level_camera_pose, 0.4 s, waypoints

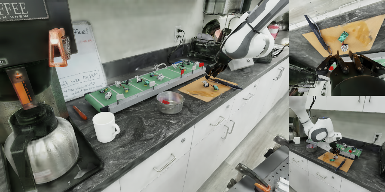R 356 356 837, -19 90 38, -89 1 -45, 46. Camera 425, 0 49 87, 100 1 0
R589589459481590538411501455046

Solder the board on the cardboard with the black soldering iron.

R610585464485597519423500437046
